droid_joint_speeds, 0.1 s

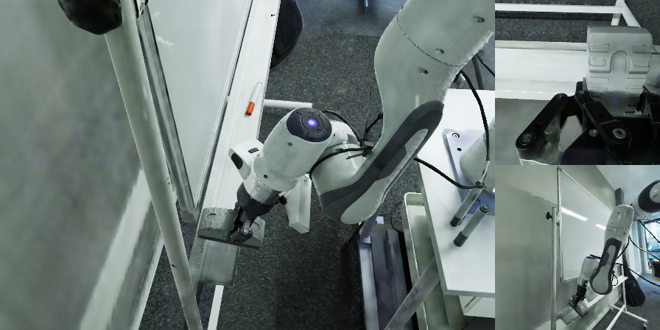R joints 41 35 -18 -127 6 181 23, 586 204 73, 37 -2 -93, 3 100 -1, 53. Camera 513 692 846, 6 -65 -76, -100 -9 0

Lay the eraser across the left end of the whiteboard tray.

[0.01, 0.01, 0.00, 0.00, 0.01, 0.00, 0.00, 0.84]
